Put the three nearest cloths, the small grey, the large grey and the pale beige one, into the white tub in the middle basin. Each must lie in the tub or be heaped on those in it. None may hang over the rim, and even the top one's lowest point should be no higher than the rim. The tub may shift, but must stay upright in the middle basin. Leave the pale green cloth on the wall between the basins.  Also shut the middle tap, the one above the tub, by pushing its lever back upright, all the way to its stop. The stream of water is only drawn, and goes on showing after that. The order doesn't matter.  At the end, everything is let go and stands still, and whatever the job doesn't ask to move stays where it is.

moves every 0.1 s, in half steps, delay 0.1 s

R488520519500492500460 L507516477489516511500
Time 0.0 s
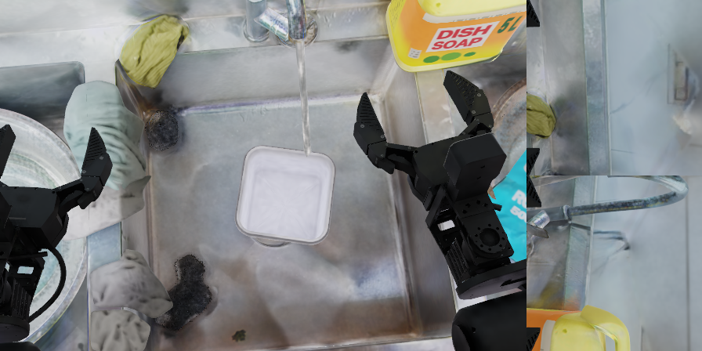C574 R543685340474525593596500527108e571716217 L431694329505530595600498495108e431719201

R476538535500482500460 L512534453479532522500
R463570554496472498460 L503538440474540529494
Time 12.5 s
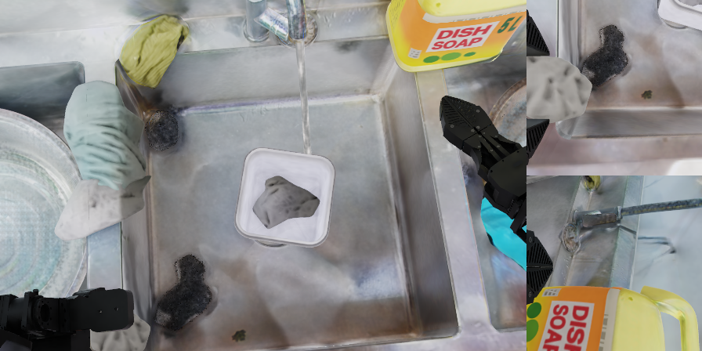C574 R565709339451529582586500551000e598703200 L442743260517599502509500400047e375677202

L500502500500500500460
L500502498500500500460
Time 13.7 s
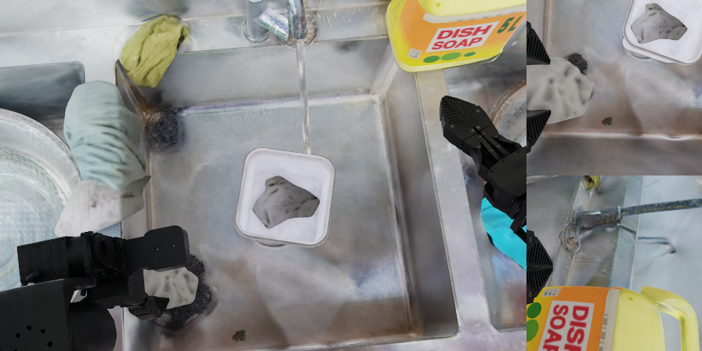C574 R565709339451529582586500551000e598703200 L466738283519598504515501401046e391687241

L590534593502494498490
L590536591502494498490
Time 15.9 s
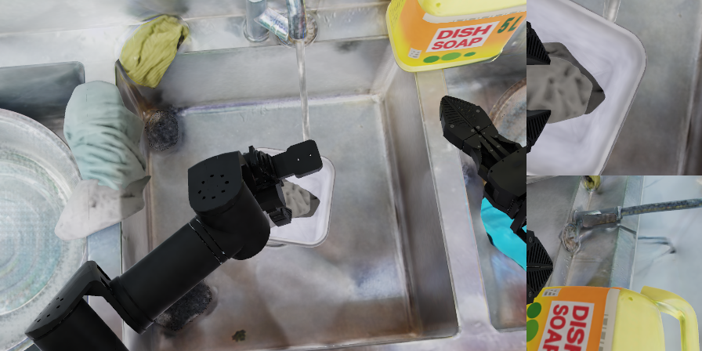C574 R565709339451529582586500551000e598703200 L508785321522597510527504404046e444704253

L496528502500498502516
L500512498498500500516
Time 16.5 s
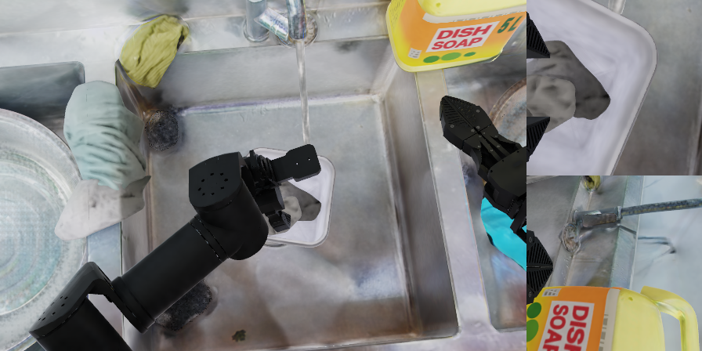C574 R565709339451529582586500551000e598703200 L508788321523597509527503404059e445704253

L496498504
L500498502
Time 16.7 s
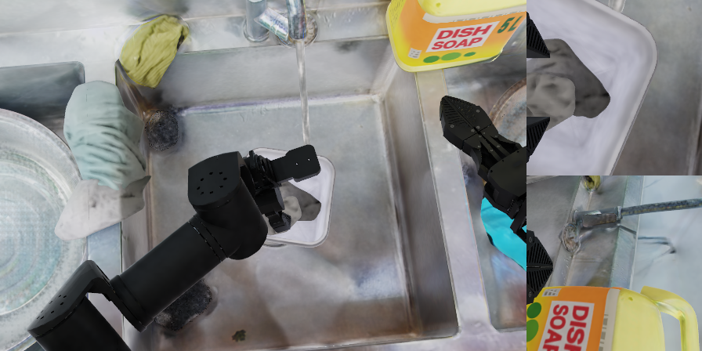C574 R565709339451529582586500551000e598703200 L507788322522597510527504404059e444704254

hold
hold
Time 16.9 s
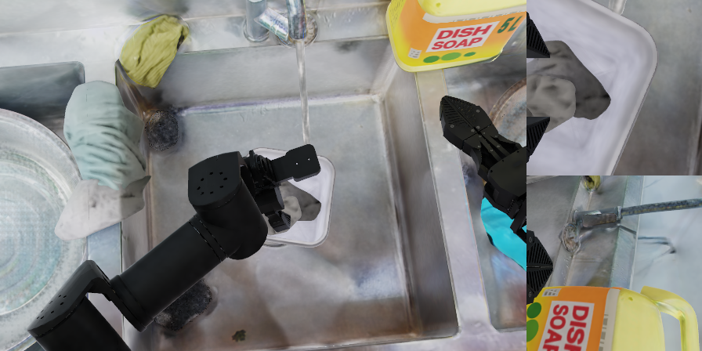C574 R565709339451529582586500551000e598703200 L507788322522597510527504404059e444704254

L494470499
L488438497
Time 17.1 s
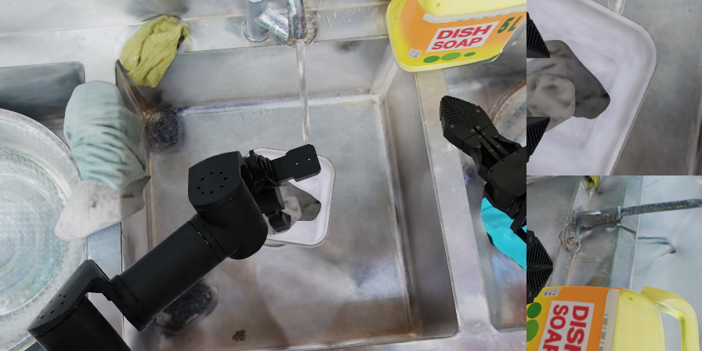C574 R565709339451529582586500551000e598703200 L507787321522597509527503404059e443703254

L482396498
L476372495
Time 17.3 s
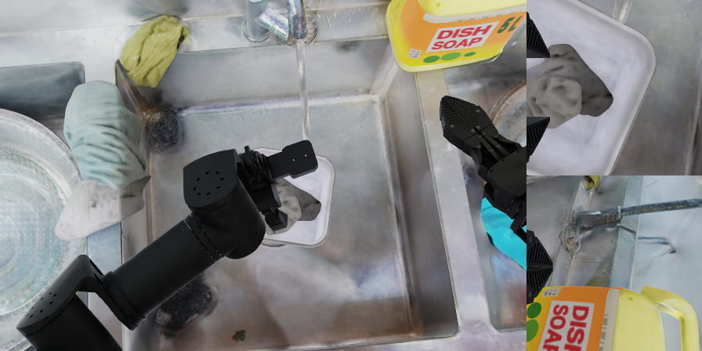C574 R565709339451529582586500551000e598703200 L505780320522597509527503404059e440702255

L457368493
L437374489502504500500
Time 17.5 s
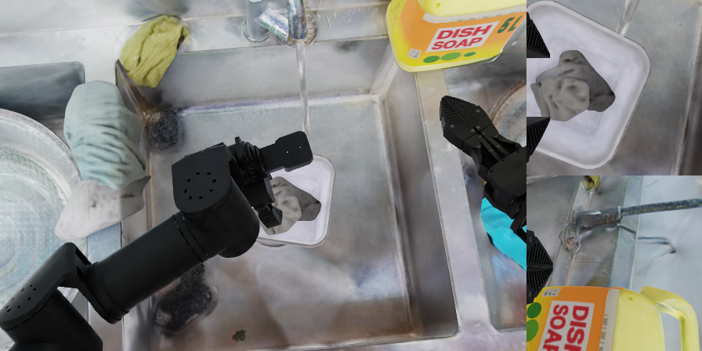C574 R565709339451529582586500551000e598703200 L502767319522597509527503404059e433700257

L408398481500508504508e393442520
L394412480502512504508
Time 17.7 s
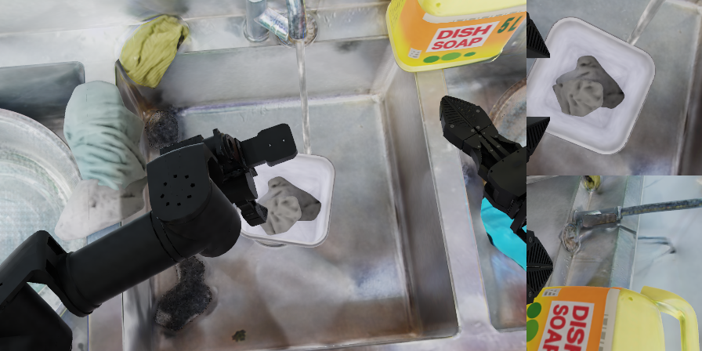C574 R565709339451529582586500551000e598703200 L492753317522597508525502403061e421693260

L380426474500512504511
L380432472500512504508
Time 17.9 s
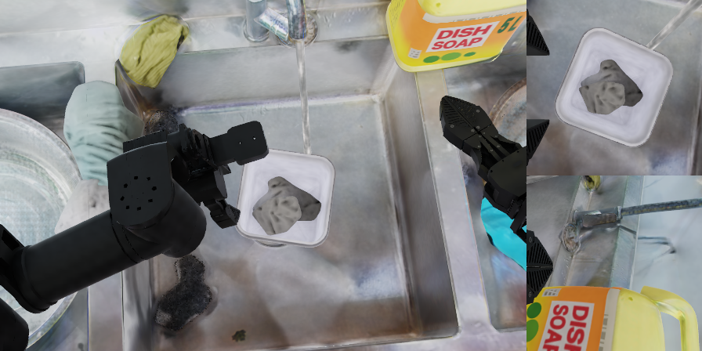C574 R565709339451529582586500551000e598703200 L479746314520598506521502402067e409688258

L374440475500510504510
L374442475500510502507
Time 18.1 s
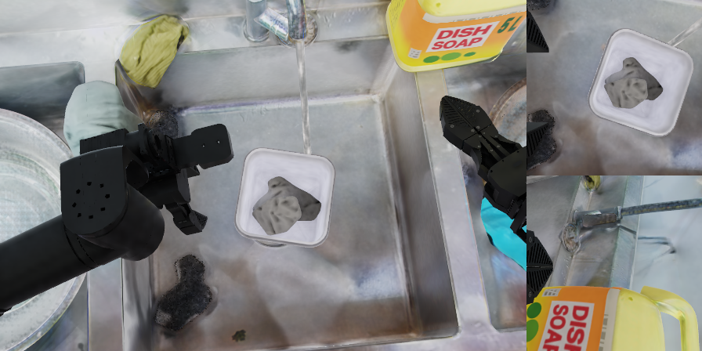C574 R565709339451529582586500551000e598703200 L467740311519598505517501401072e398683254

L368460478498510502510
L365474480498508502507
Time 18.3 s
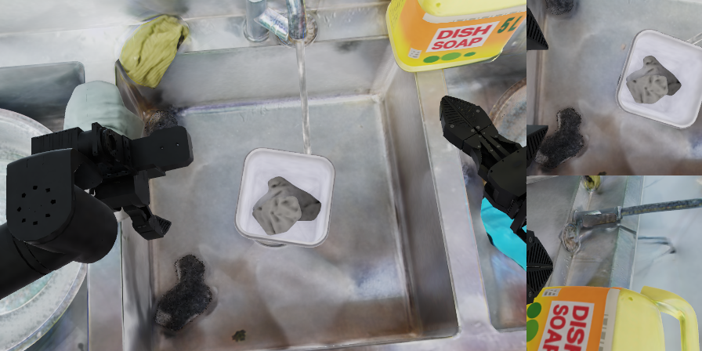C574 R565709339451529582586500551000e598703200 L453735309518598504512501401077e389678247

L387492485498506502508
L412500492500504502505
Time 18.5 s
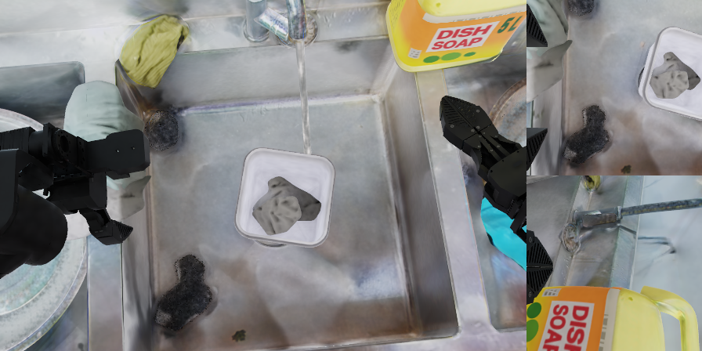C574 R565709339451529582586500551000e598703200 L441734307518598502510501401081e382674241

L456504495e478478477
L482502498e491486495
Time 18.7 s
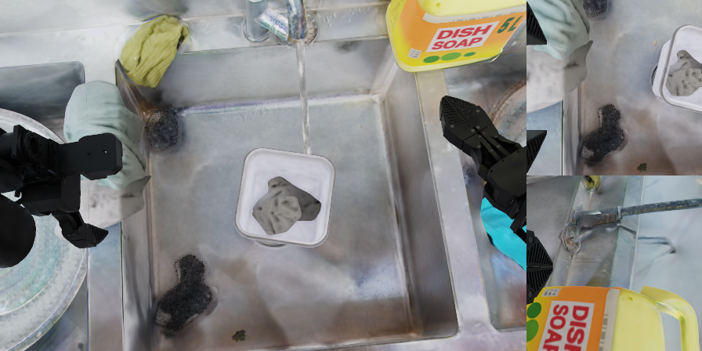C574 R565709339451529582586500551000e598703200 L435734307517598502510500400084e380672238

hold
hold
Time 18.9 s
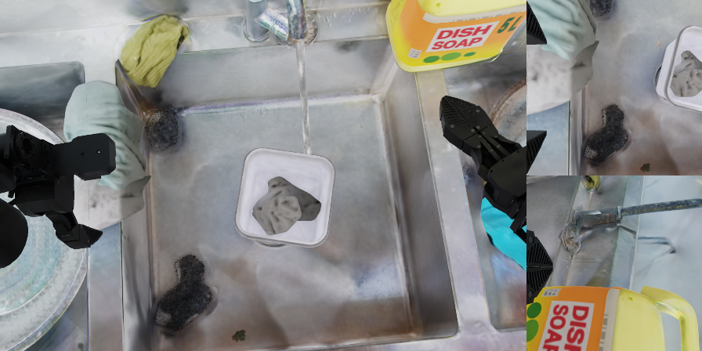C574 R565709339451529582586500551000e598703200 L435734307517598502510500400084e379671237

hold
L499520508
L496540518500496500500
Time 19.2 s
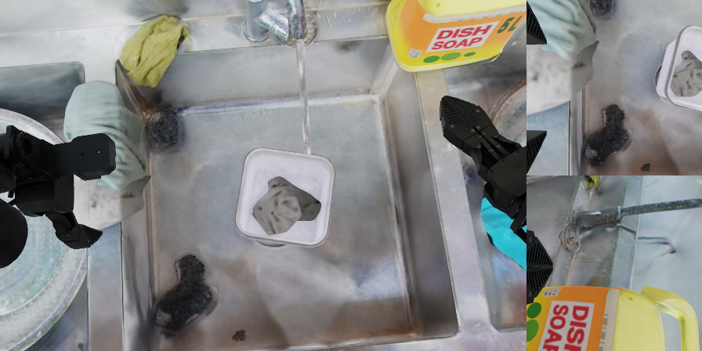C574 R565709339451529582586500551000e598703200 L435735308517598503509501400084e379672237

L497554510498496500492
L500556500498498500492
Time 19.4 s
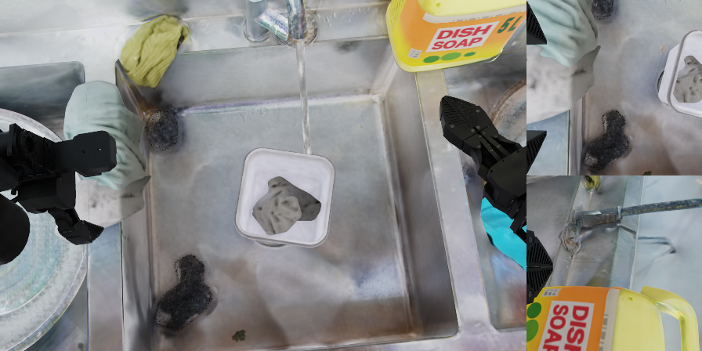C574 R565709339451529582586500551000e598703200 L434740309517598503511501401083e380673238

L500534496498500500477
L500514496498500500481
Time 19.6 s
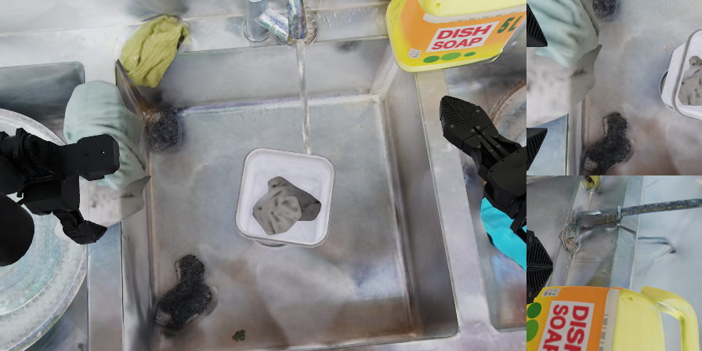C574 R565709339451529582586500551000e598703200 L434744309517598503511501401075e381675238

L500504498498500500486
L502502498498500500494
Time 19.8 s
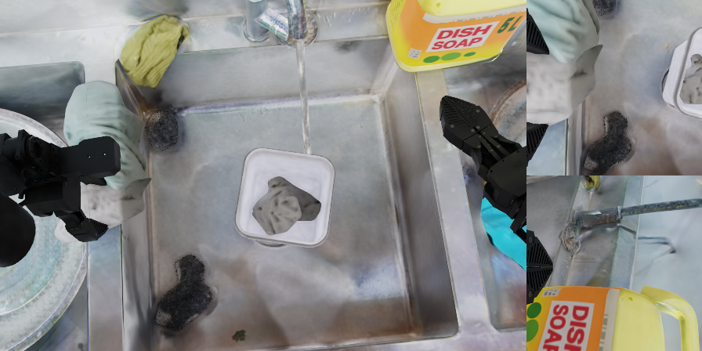C574 R565709339451529582586500551000e598703200 L434744309517598503511501401065e381675238

hold
hold
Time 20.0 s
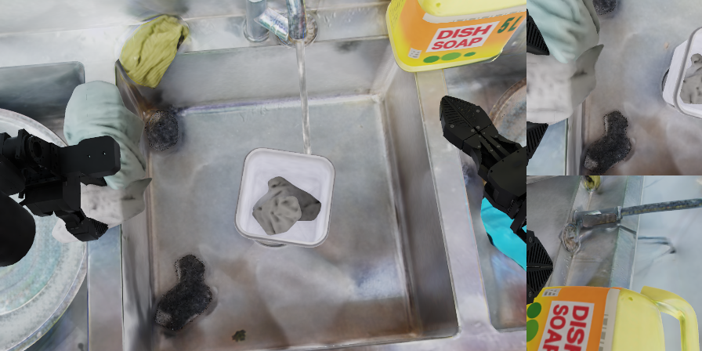C574 R565709339451529582586500551000e598703200 L434744309517598502511500401064e381675238

hold
L502472500500500500506
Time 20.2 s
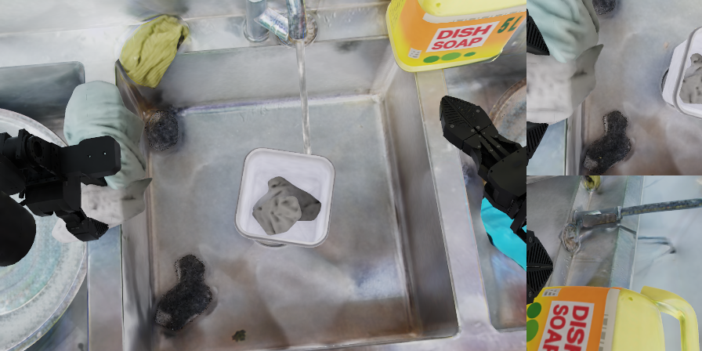C574 R565709339451529582586500551000e598703200 L435744309517598502511500401064e381675238

L502440500
L525410509
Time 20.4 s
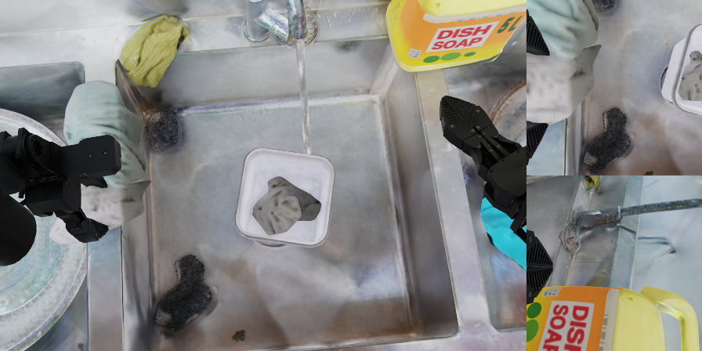C574 R565709339451529582586500551000e598703200 L435740308517598500511498401064e381674239

L544398517
L594438523504498498500
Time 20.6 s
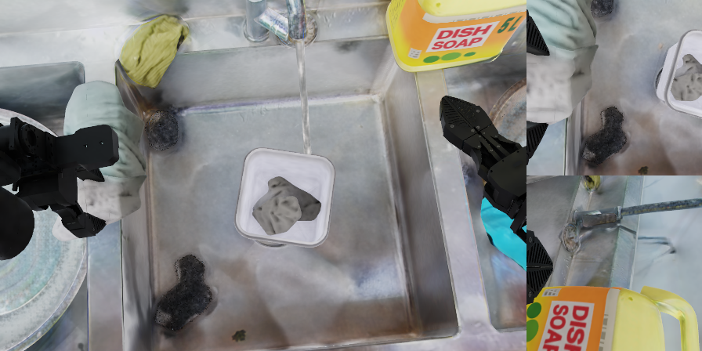C574 R565709339451529582586500551000e598703200 L439730309517599501512499401064e382672243

L624480529506492497500
L641516518502494496500
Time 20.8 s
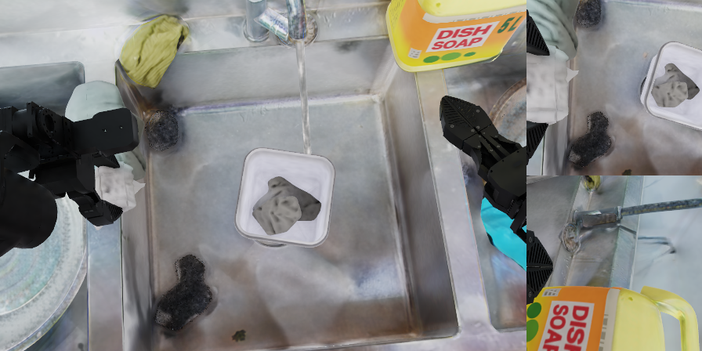C574 R565709339451529582586500551000e598703200 L447727312517598503515501401064e386672248

L636528522502494496500e586518576
L634536524502494498500e595518569
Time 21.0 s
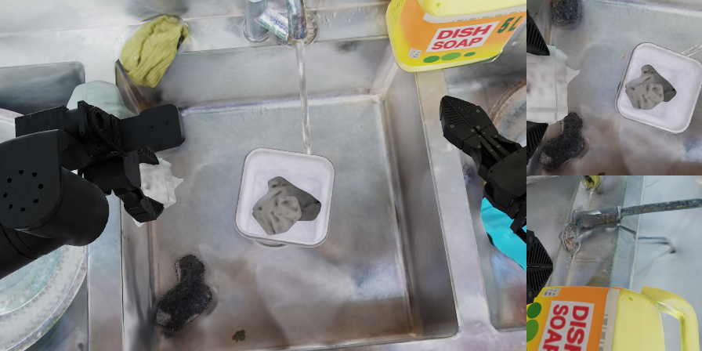C574 R565709339451529582586500551000e598703200 L466731314520598505518501402064e397676258

L630532525502494498500
L632538524502494498500
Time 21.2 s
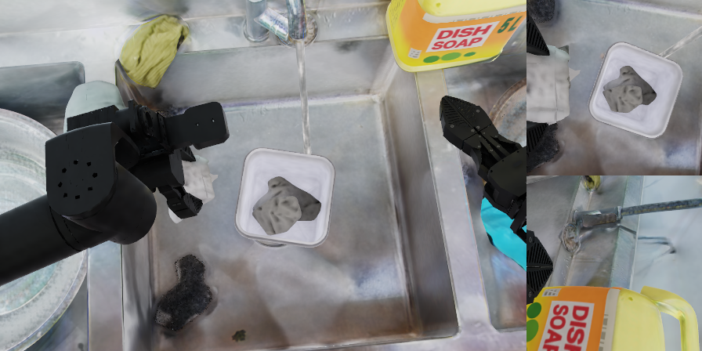C574 R565709339451529582586500551000e598703200 L479734317520598506519502402064e408678264

L628542525502492498500
L621560518500494498500
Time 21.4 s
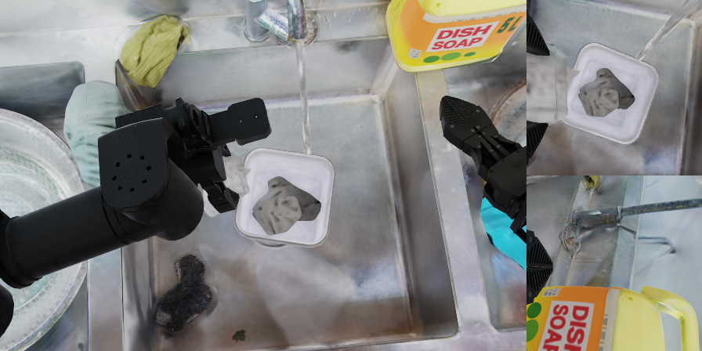C574 R565709339451529582586500551000e598703200 L493738320520598508522504402064e420682268

L613576519500492496500
L579578511500492498500
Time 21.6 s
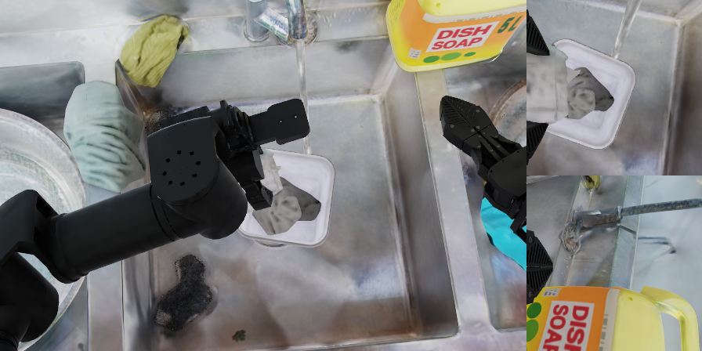C574 R565709339451529582586500551000e598703200 L504745322521597510524505403064e431686268

L552570504498492498500
L520540504
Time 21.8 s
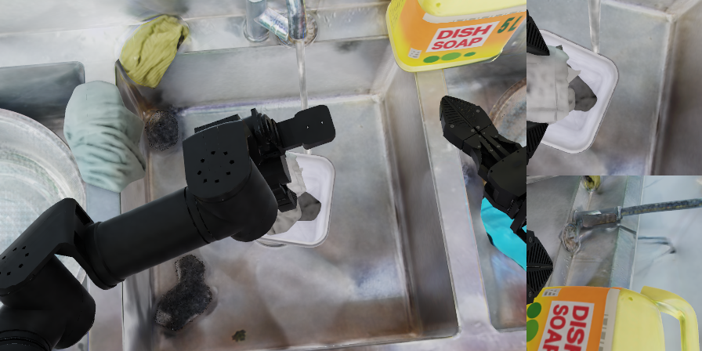C574 R565709339451529582586500551000e598703200 L510752323521597511526505404064e438690267

L506514499
hold
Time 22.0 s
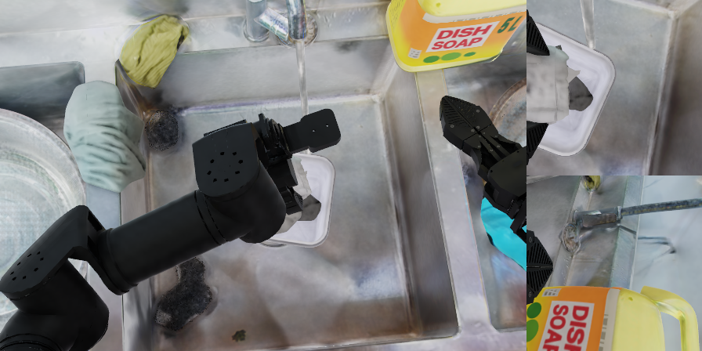C574 R565709339451529582586500551000e598703200 L511754323521597510527504404064e439691266

hold
hold
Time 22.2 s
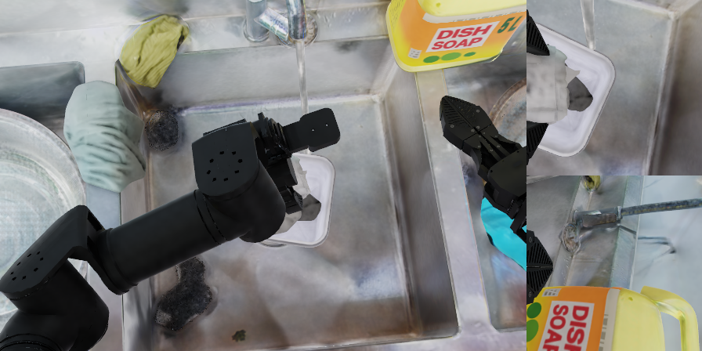C574 R565709339451529582586500551000e598703200 L511754323521597510527504404064e439691266

hold
hold
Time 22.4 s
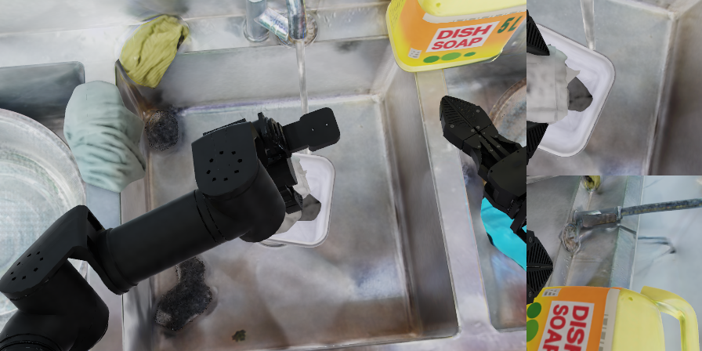C574 R565709339451529582586500551000e598703200 L511754323521597510527504404064e439691266

hold
hold
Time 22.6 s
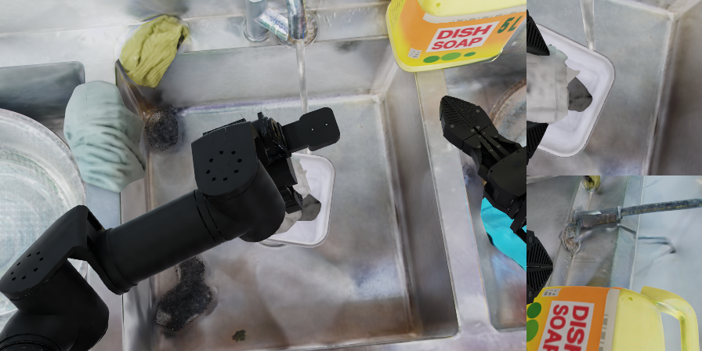C574 R565709339451529582586500551000e598703200 L511754323522597510527504404064e439691266

L502524500
L506548501
L508574497
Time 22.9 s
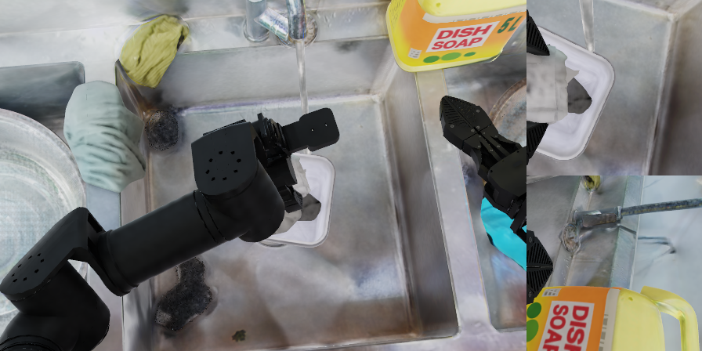C574 R565709339451529582586500551000e598703200 L511756323522597511527504404064e440692265

L510584497
L505576495
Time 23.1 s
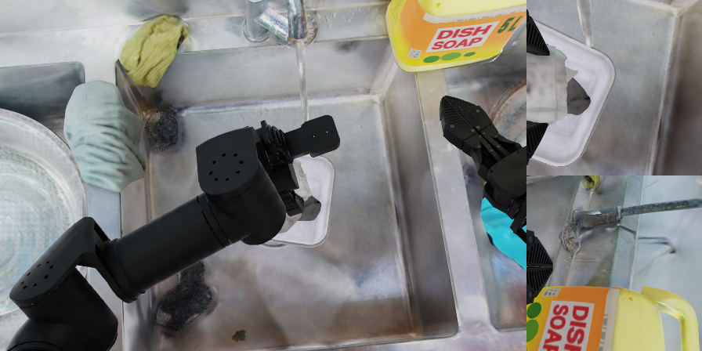C574 R565709339451529582586500551000e598703200 L512764324522597511527505404064e442695263

L503562494
L502550498
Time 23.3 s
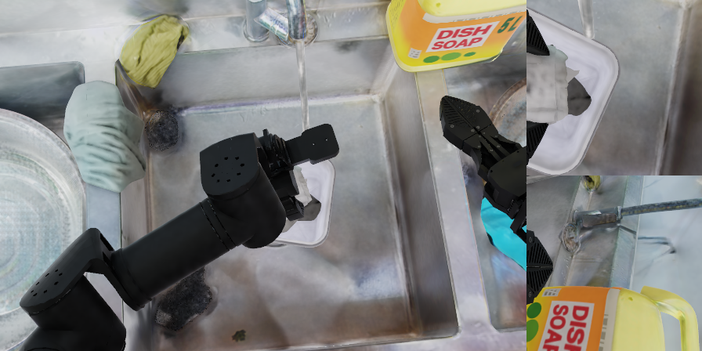C574 R565709339451529582586500551000e598703200 L512772324521597511527505404064e444698260

L500548496
L500530498500500500516
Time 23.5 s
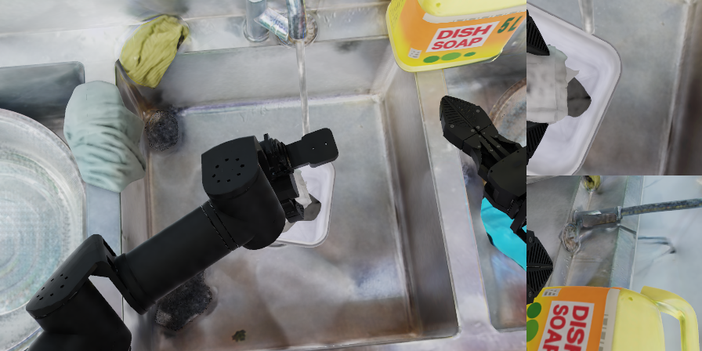C574 R565709339451529582586500551000e598703200 L513777324522597511527505404064e445699259

L500514496500500500516e493494507
L502502498500500500513e493490511
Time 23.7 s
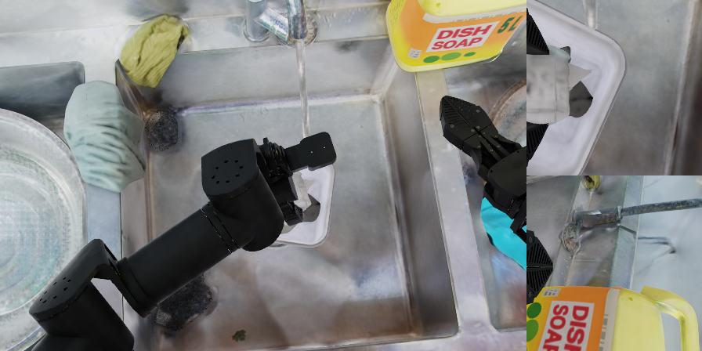C574 R565709339451529582586500551000e598703200 L514779322523597510527503404073e445699259

L495498505502502502506
L498498504
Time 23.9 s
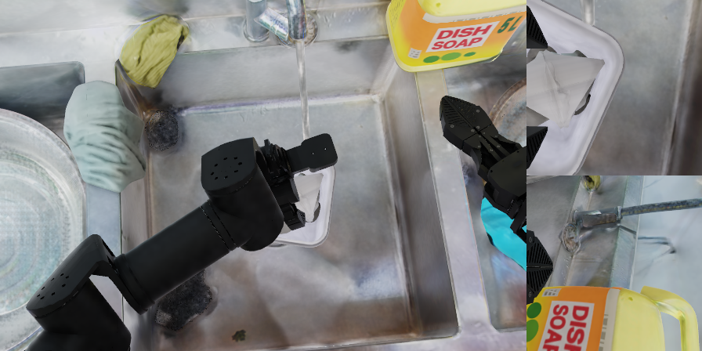C574 R565709339451529582586500551000e598703200 L513779323522597510527504404078e445698260

hold
hold
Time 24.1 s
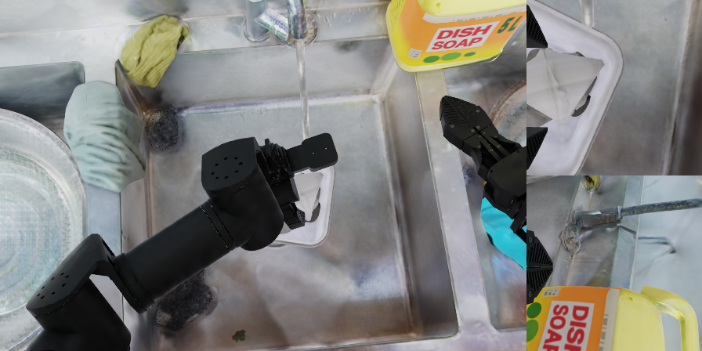C574 R565709339451529582586500551000e598703200 L513779323522597511527504404078e445698260

hold
hold
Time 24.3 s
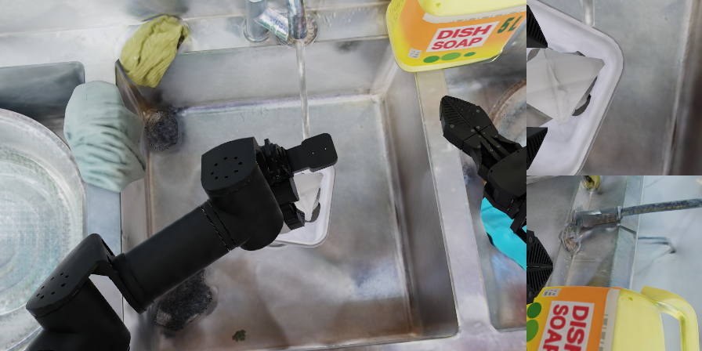C574 R565709339451529582586500551000e598703200 L513779323522597510527504404078e445698260

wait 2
L494468499
L488434497
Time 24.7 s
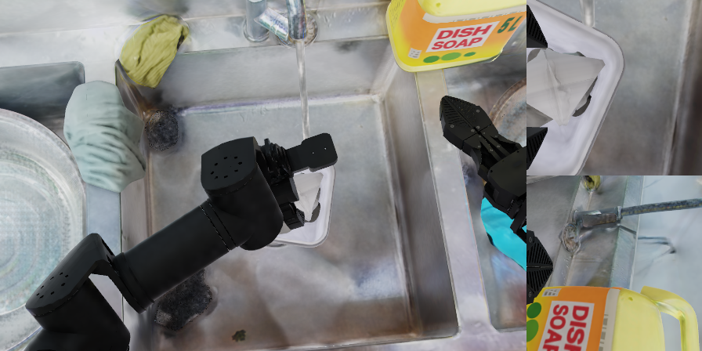C574 R565709339451529582586500551000e598703200 L512777322521597510527504404078e443697260

L484392498
L480368496
